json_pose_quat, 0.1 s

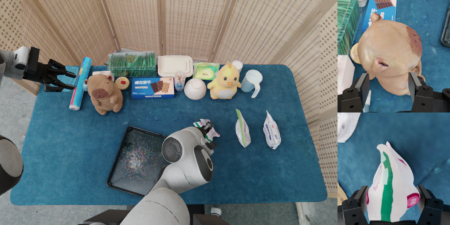R 455 -177 78, 39 -44 -81, -54 60 -59, 56. L 613 394 204, 11 -70 -71, -99 -16 0, 45. Camera 242 -30 869, 35 2 -94, 4 -100 0
{"right": {"position": [0.455, -0.177, 0.078], "rotation": [0.111, -0.342, 0.887, -0.289], "gripper": 0.056}, "left": {"position": [0.613, 0.394, 0.204], "rotation": [0.247, 0.704, -0.598, 0.292], "gripper": 0.045}}

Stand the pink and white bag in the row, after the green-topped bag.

{"right": {"position": [0.455, -0.175, 0.079], "rotation": [0.111, -0.342, 0.887, -0.290], "gripper": 0.085}, "left": {"rotation": [0.248, 0.704, -0.598, 0.292]}}
